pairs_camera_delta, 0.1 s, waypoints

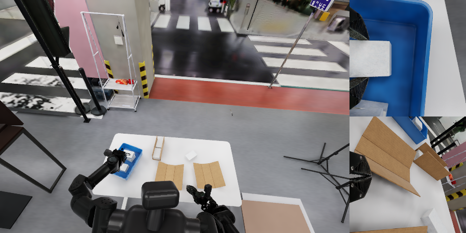R 102 548 1207, -56 -21 80, 81 6 59, 0. L -468 440 1349, -20 63 75, 28 -69 66, 59. Camera 1330, 3 -68 -73

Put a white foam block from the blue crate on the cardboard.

R: position x=+12 y=-20 z=+9 rotation rx=+6.2 ry=+3.2 rz=-12.9 | L: position x=+1 y=+0 z=+0 rotation rx=-0.1 ry=+0.5 rz=+0.5 grip=-13
